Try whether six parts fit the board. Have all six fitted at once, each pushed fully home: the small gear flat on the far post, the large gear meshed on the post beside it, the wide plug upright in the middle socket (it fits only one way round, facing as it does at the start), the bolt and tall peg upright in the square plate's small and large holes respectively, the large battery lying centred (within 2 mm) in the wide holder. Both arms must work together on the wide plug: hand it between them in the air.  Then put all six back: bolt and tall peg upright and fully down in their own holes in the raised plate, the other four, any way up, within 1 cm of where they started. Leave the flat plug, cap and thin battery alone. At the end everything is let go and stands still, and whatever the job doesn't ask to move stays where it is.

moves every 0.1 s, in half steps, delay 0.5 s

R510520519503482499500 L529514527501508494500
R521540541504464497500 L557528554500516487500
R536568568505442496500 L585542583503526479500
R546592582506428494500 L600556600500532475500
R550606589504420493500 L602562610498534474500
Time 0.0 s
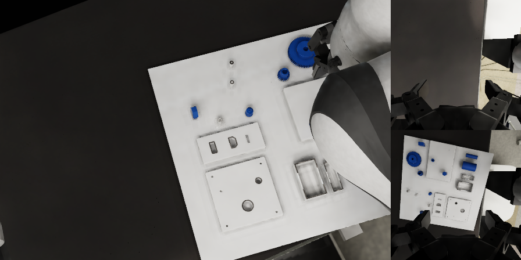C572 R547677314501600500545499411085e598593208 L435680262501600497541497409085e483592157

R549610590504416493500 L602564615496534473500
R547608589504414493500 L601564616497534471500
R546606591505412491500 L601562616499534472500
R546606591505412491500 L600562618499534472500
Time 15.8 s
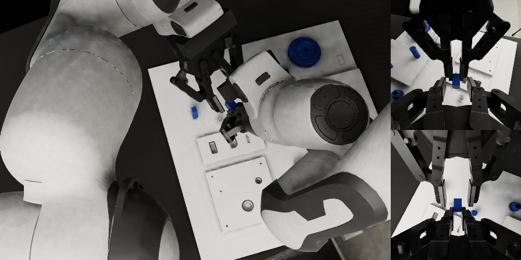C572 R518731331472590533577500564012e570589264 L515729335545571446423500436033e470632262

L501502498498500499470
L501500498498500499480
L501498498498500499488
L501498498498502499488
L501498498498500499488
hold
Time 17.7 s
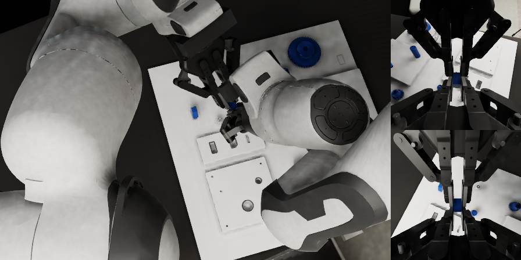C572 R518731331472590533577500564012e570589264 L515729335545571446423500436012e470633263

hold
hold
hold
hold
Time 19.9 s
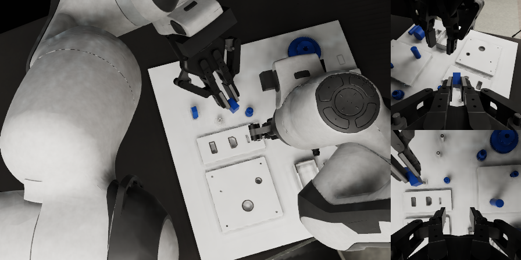C572 R538733322495598519599503513039e579586253 L515729335546570446424500435012e469633263

R577498488506588494519 L513506468499538502490
R579500481507588492511 L514508471500542500490
R580498478507588492500 L511510476500542500490
R579498477507590490500 L508514481498542499490
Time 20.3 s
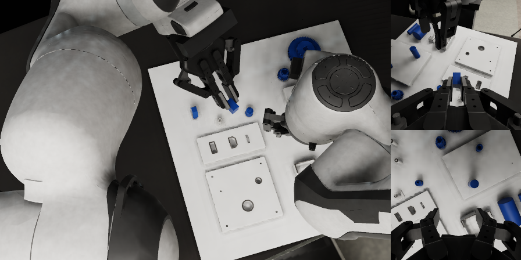C572 R547734321504599512595500470066e580585251 L515729334544571445422499437012e470633263

R580498478507590490500 L505516482497542501490
R572502476507582490500 L504524484498536499490
R565506472507574492500 L504532484496530498490
R551516462506550494500 L500542488496520498490
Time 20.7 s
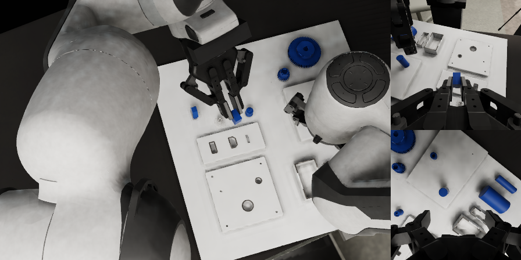C572 R557736320511599510573499431085e581585250 L517730329532573439413498452012e473634263

R539526453504528493500 L493548492497514496490
R524520461503514495500 L492536498497510496490
R512514474503508499500 L494524503497508496490
R504506489 L496512507500506496490
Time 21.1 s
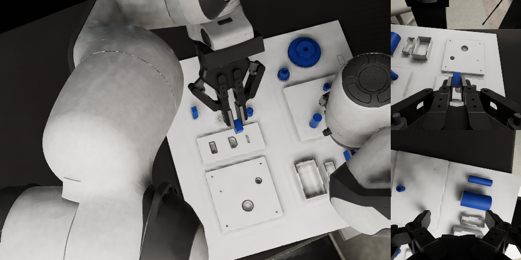C572 R567737318517598506537499407085e582585250 L518733326520573435406496466012e477636264

R502502496 L495506509502506496490
L495504509502506496490
L496504507
R502500496 L496504507
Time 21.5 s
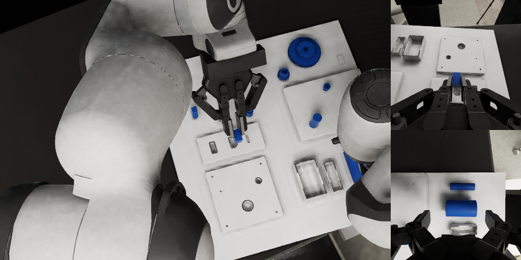C572 R571740313520598505527499404085e582585250 L518738324518572433405495470012e478639264

L498504504
L497504501
hold
hold
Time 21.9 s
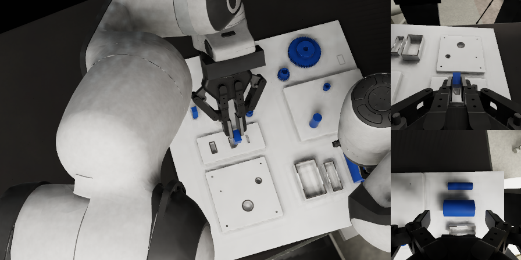C572 R572740312520598505526500403085e582585250 L518738324517572433404497471012e478640265

L502496496
L502496496
L501496498
hold
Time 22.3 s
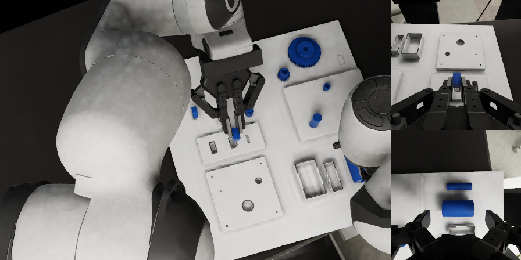C572 R572741312520598505525500403085e582585250 L517740325517573434404498472012e478640265

hold
hold
hold
hold
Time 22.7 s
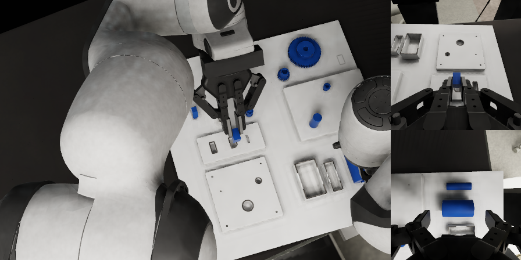C572 R572741312520598505525500403085e582585250 L518739325517572433404497473012e478641265

L501506498
L500512500499500497490
L500514500
L500516500497500496490
L499512502
L501510503
L501506503
L501504503
L501504503
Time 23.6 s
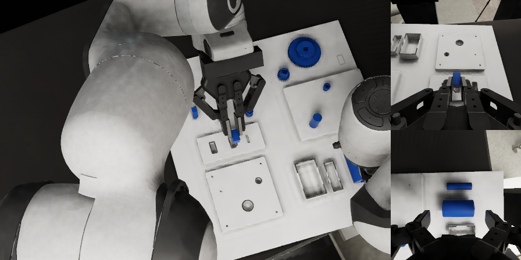C572 R572740312520598506525500403085e582585250 L517740325517572432404497473012e479642265

L501504503
L501504503
L501504503
L501504503500500496490
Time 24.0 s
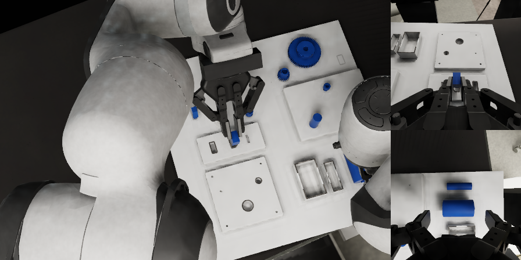C572 R572740312520598506525501403085e582585250 L517742325517572432404497473012e479643266

L501504503
L501504503
L501504503
L502504501
L502504501
L504504500
L504504500
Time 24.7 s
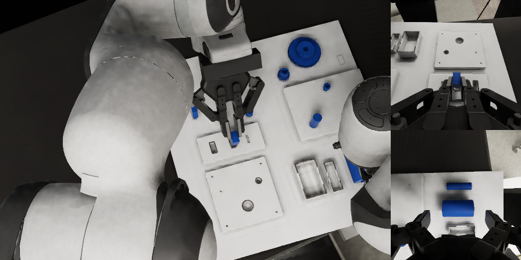C572 R572740312520598506525500403085e582585250 L517742325517571432404498474012e478643266

L504504500499498497490
L504504500
L504504502
L504504502
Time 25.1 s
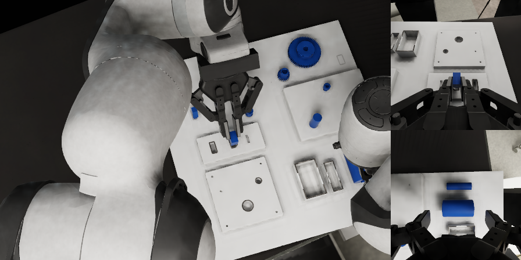C572 R572740312520598506525500403085e582585250 L517743325517571432404498474012e478644266

L504502500
L504502500
L504502500
L504502500
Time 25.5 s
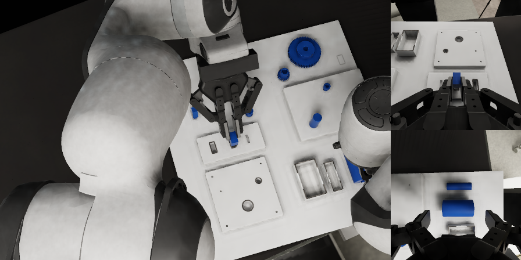C572 R572740312520598506525500403085e582585250 L517744325518571432404499473012e478645266

L504504500
L504504500
L504504502499500497490
L504504502
L502504501
L502504501
hold
L500502500
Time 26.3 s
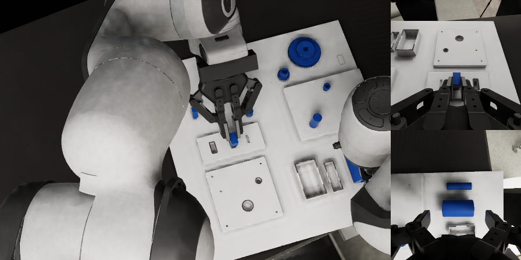C572 R572740312520598506525500403085e582585250 L517744325519571432404499473012e478645266

hold
hold
hold
hold
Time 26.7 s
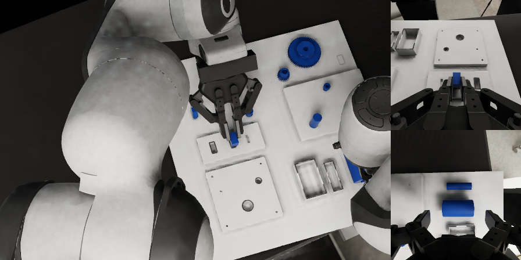C572 R572740312520598506525500403085e582585250 L517745325519570432404500473012e478646267

L501502498
L500504500
L500506500
L500508500
L500510500
L500510500
L499510502
L499512502
L499510502
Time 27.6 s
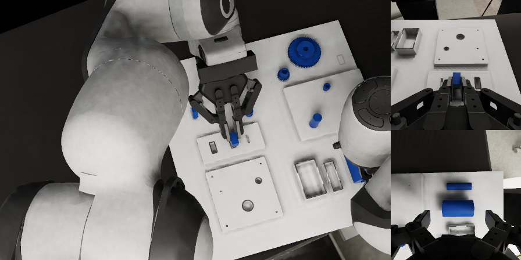C572 R572740312520598506525500403085e582585250 L517746325519570431404500473012e478647267

L499508502
L499506502
L499506502
L499506502
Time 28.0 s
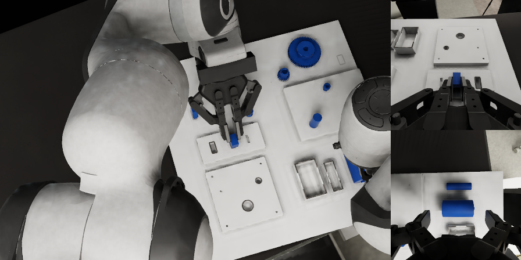C572 R572740312520598506525500403085e582585250 L517747325520570431404500473012e478648267

L499506502
L499506502
L499506502
L500504500
L500500500
L500500500502500501516
L500500500502500501516
L500500500502500501516
L500498500502500501507
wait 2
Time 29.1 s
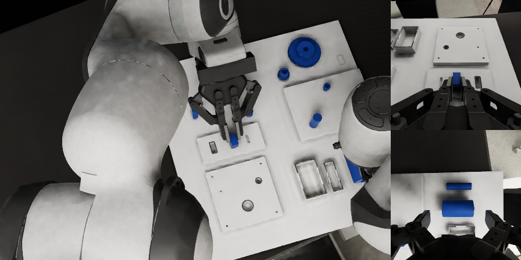C572 R572740312520598506525500403085e582585250 L517747325520570431404500473012e478648267

hold
hold
hold
hold
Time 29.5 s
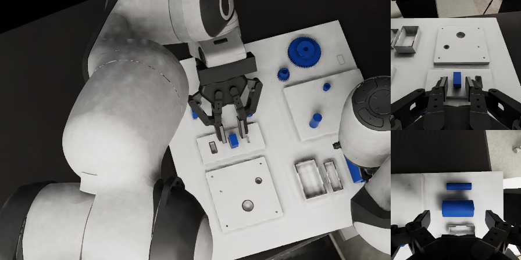C572 R572740312520598506525500403085e582585250 L517747325520570431404501473028e478648267

hold
L498486499
L497474496
R500508500 L493450492
R500516500 L486430488
R502522501 L477412480
R502528501 L464398474
R499528502 L464410469493500501500
R495528504 L450424459496496503540
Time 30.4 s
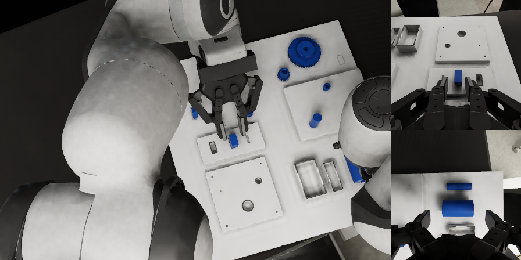C572 R572740312520598506525500403085e582585250 L518746326520571433404501473028e477646267

R492528507 L437438448498490504540
R492530507 L424444438502486505540
R492526507 L415450435504482505540
R490522506 L412454432506482506536
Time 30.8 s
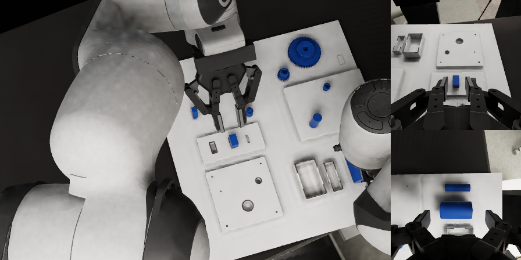C572 R573742311521598505526500403085e582586251 L515735327520573434404501472028e476638264

R490518506 L411456429507482504527
R490516506 L435466440505486503518
R490514506 L438466439506484501509
R490514506 L437468440506482501500
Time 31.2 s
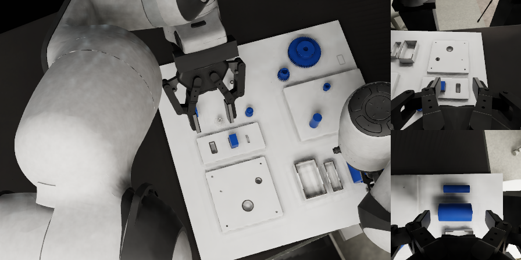C572 R573744311522597505526499403085e582586254 L505728323521575437405499467058e471626259

R493512505 L429466438508480502500
R495510504 L442470448504484500500
R496506503 L441466450507484499500
L439466449507482499500
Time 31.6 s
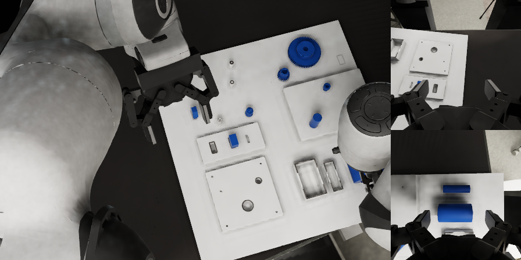C572 R573744311522597505526500403085e581586256 L493723317523578442408498461085e466614250

L431464447509480500500
L446468452507484499500
L443466453508484498500
L443468453508484498500
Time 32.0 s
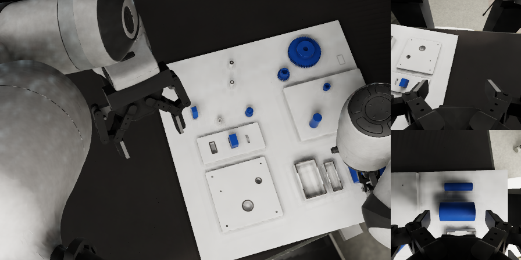C572 R572746312520598505525500403085e581587259 L483720312524581447411497455085e464607243

L443468453508482498500
L448470458508484498500
L457472463508486498500
L467476468505488498500
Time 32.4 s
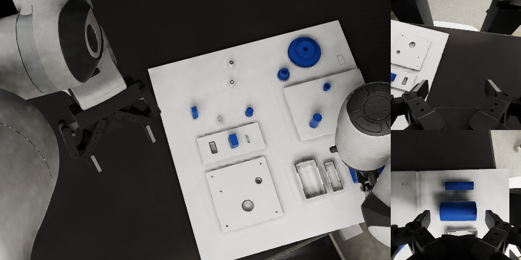C572 R572746312520598505525500403085e581587260 L473717307526584452415497448085e462600235

L478480474504488497500
L485484478504490497500
L487486482502492496500
L488486484503492495500
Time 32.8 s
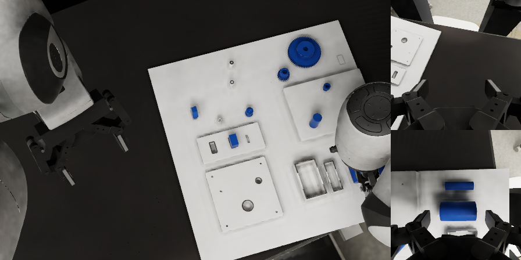C572 R572746312520598505525500403085e581587260 L462713301527587458419498442085e461595227

L488486484503492495500
R502500496 L487486486503492495500
R503500495 L489486487503494495500
R503500495 L496488491503494495500
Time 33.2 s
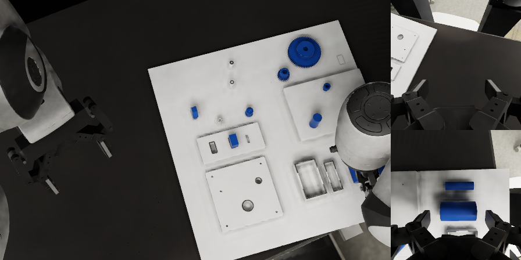C572 R572746312520598505525500403085e581587260 L459712298527588461420498439085e461593223

R503500495 L500490491501496494500
R502500496 L504492493500496496500
L505492496500496496500
L505492496500496496500
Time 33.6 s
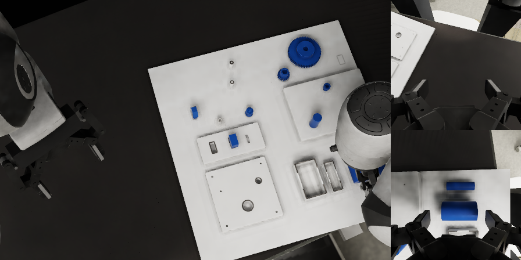C572 R572746312520598506525501403085e581587259 L456711297528589463422498438085e461592221

L505492496498496495500
L505492496498496495500
L505494496
L503494495
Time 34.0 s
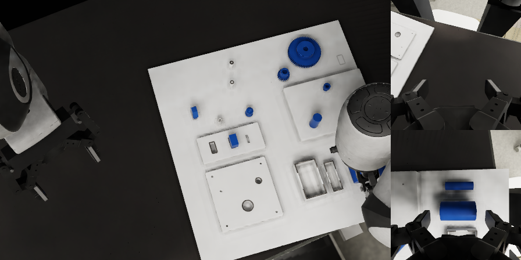C572 R572746312520598506525500403085e581587259 L455711296528589463422498437085e461592220

L503496495
L502496496
hold
hold
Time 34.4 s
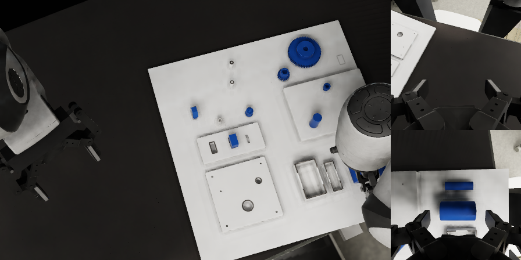C572 R572746312520598506525500403085e581587259 L455710296530589464423500436085e461591219

hold
hold
hold
hold
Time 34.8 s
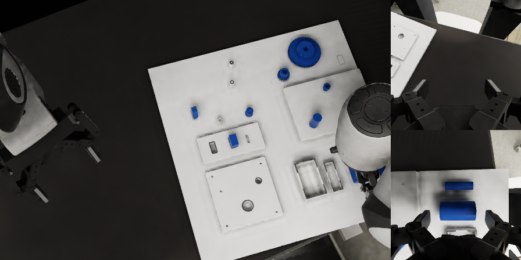C572 R572746312520598506525500403085e581587259 L456710296531588464423500436085e461591219

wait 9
R500500500501500498460
R500500500501500498460
R500500500501500498460
R499500502500502500460
R499500502500502500460
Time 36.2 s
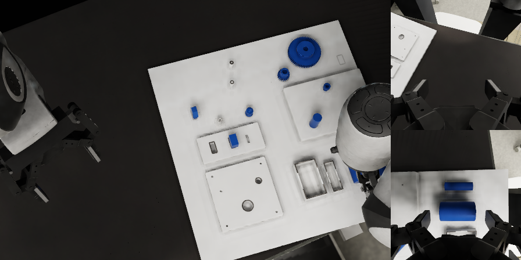C572 R572746312520598506525500403085e581587259 L456709296531588463423500436085e461591219

R499500502500502500460
R497502501500502500460
R497502501500500500460
R497502501500500500460
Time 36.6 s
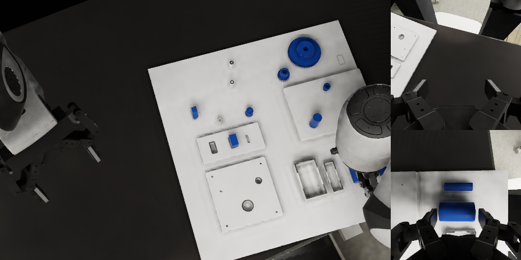C572 R572746312520598506526500404056e581587259 L456709296531588463423500436085e461591219

hold
hold
hold
hold
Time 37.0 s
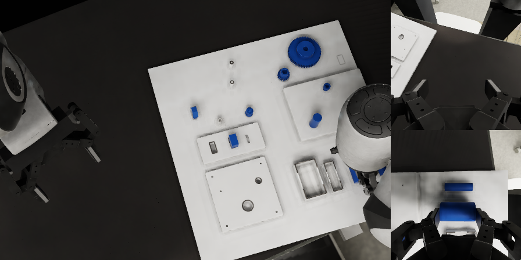C572 R572746312521598506526501403055e581587259 L456709296531588463423500436085e461591219

R497492501
R497482501
R493456510
R489430517
R464422508
R441424495
R442442485
R438466471501494503490
R443482467498496504490
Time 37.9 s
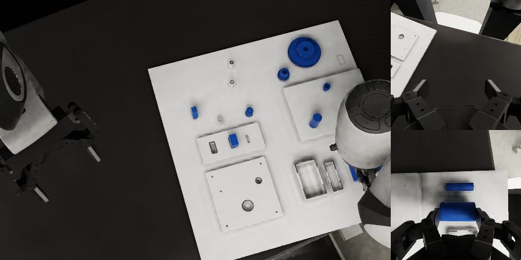C572 R572743313521598505524499403055e581586255 L456710296531588463423500436085e461591219

R447494464
R452498467
R461498472
R473498478
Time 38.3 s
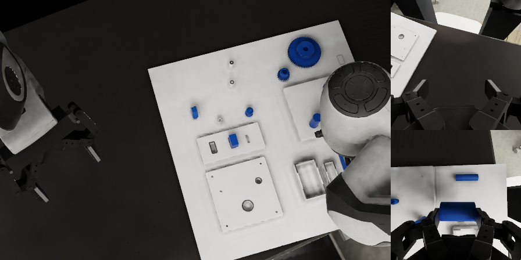C572 R563734314522597507526501403055e582585244 L456710296531588463423500436085e461591219

R481500481
R485504481
R488506480
R487510477
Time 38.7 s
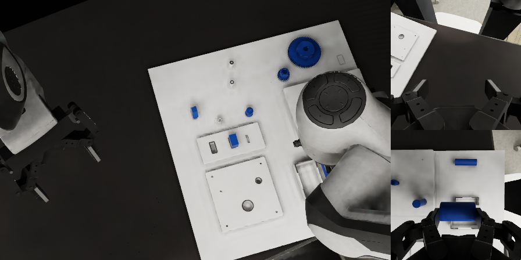C572 R555733311521598507528501404055e581585242 L456710296531588463423500436085e461591219

R487512474
R487514474
R489512478
R491510484
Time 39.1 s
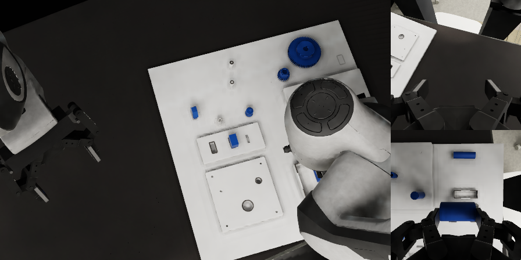C572 R553733309521597507528501404055e581585241 L456710296531588463423500436085e461591219

R492508489
R492508489
R492508489
R492508489
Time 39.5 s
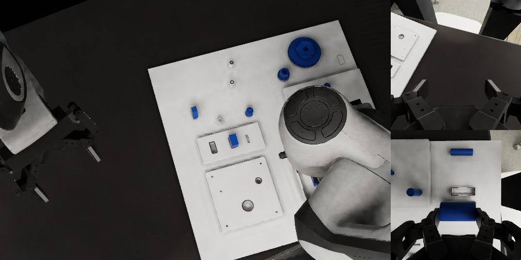C572 R552734307522597507528501404055e581585241 L456710296531588463423500436085e461591219

R493506492
R494504494
R496502498
hold
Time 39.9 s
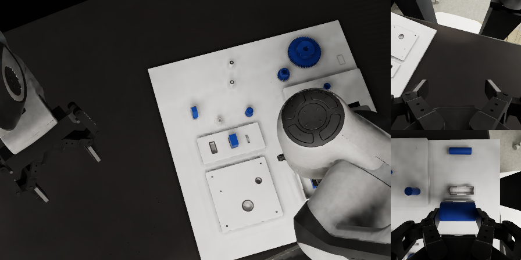C572 R552735307522597507527501404055e580585241 L456710296531588463423500436085e461591219

hold
hold
hold
R502506501500496500490
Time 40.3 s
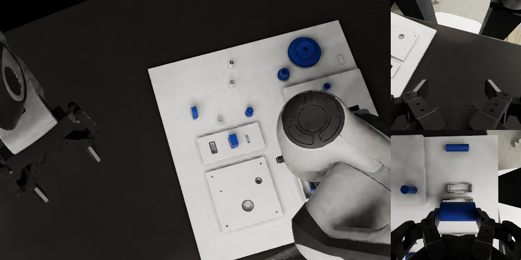C572 R551735305521598506526500403055e580585242 L456710296531588463423500436085e461591219

R502512501
R504514502
R505514503
R507512504
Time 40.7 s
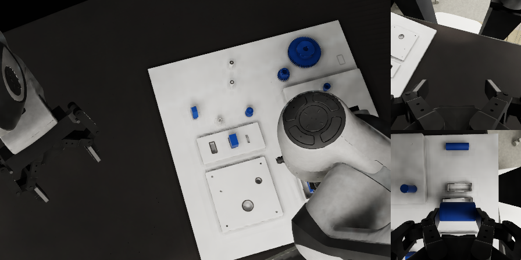C572 R551735305520598506526500403055e580585242 L456710296531588463423500436085e461591219

R508508507
R509506509
R509504509
R510504510
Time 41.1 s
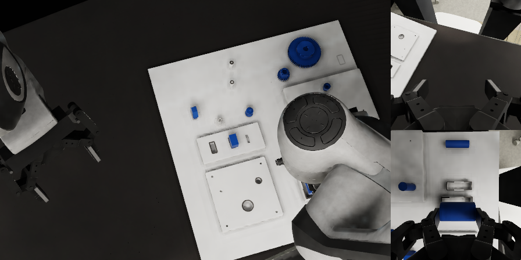C572 R550737305519598505527500404055e579585243 L456710296531588463423500436085e461591219

R510504510
R510504510
R509504509
R509504509
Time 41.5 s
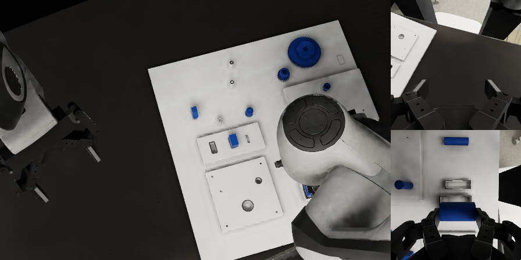C572 R550738304519598505528499404055e579585245 L456710296531588463423500436085e461591219

R508504511
R508504511
R506506510
R503504506
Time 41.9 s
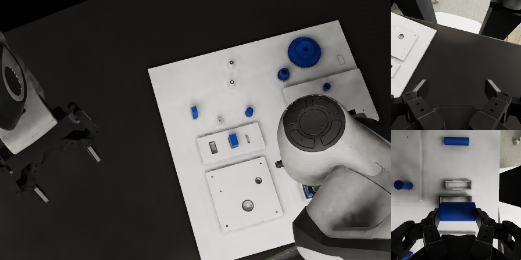C572 R550738304519598505528499404055e578585245 L456710296531588463423500436085e461591219

R499504506
R499502506
R499502506
R499502506
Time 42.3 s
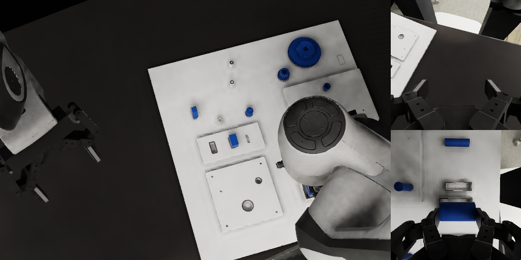C572 R551739305520598506528500404055e578585246 L456710296531588463423500436085e461591219

R498502508
R496504507
R496504507
R496502507
